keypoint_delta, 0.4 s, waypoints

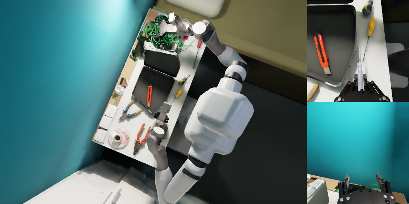R -3 1145 548, -95 28 17, 17 -3 98, 70. L 59 1342 90, 21 84 50, 92 -1 -38, 13. Camera 1397, 0 99 12, 100 0 0

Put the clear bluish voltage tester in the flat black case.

R500500500501500504499500496 L499492501486500506510500497
